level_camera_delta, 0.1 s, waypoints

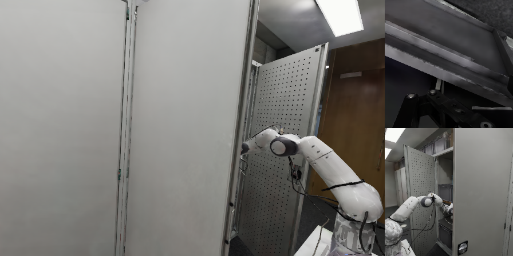R 268 530 1220, -13 96 24, -45 16 -88, 86. Camera 835, 1 9 100, 100 -9 0

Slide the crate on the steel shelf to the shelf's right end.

R499499501501500500501
